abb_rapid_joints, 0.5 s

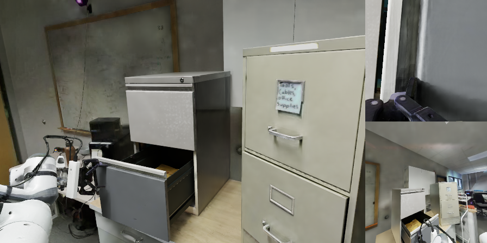R joints -37 -55 87 -149 -54 161 31, 448 278 271, 91 -30 -29, -31 -4 -95, 88. Camera -174 -560 735, 81 54 -23, 55 -83 -5
MoveAbsJ [-36.8,-55.3,87.4,-149.1,-54.1,160.7,31.2], vmax, fine, tool0;
g_MoveTo 87.6;

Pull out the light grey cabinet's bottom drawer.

MoveAbsJ [-29.9,-51.2,87.0,-153.7,-51.9,158.6,30.5], vmax, fine, tool0;
g_MoveTo 87.5;
